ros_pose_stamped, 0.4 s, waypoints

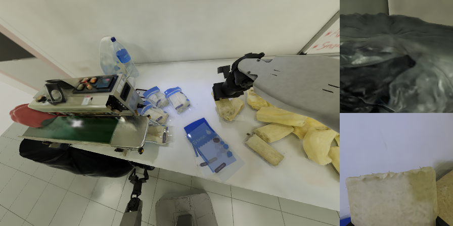R 688 -369 140, 32 -4 -95, -12 -99 0, 52. L 452 253 -277, 93 0 -37, -1 -100 -4, 89. Base. Camera 419 -146 554, 50 9 -86, -15 -97 -19
right_pose: {position: {x: 0.6880, y: -0.3688, z: 0.1401}, orientation: {x: 0.984, y: -0.059, z: 0.165, w: 0.010}}
right_gripper: {position: 0.0517}
left_pose: {position: {x: 0.4523, y: 0.2531, z: -0.2768}, orientation: {x: -0.827, y: 0.014, z: -0.562, w: 0.012}}
left_gripper: {position: 0.0889}
base: {forward: 0.0000, left: 0.0000, turn_left: 0.000}

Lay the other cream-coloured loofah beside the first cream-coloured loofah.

right_pose: {position: {x: 0.6384, y: -0.3731, z: 0.1356}, orientation: {x: 0.987, y: 0.010, z: 0.162, w: -0.003}}
right_gripper: {position: 0.0414}
left_pose: {position: {x: 0.4509, y: 0.2533, z: -0.2798}, orientation: {x: -0.828, y: 0.014, z: -0.561, w: 0.012}}
base: {forward: 0.0000, left: 0.0000, turn_left: -0.002}
